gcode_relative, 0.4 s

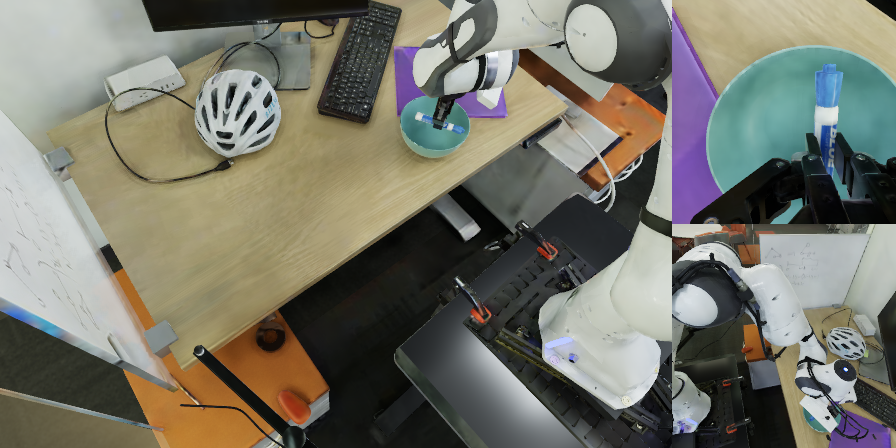R 516 -167 86, 0 1 -100, -44 90 1, 16. Camera 121 510 987, 34 -30 -89, -65 -76 1

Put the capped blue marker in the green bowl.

G91 G1 X-0.1 Y1.4 Z-25.8 A-0.2 B-0.1 C0.1 S0.3
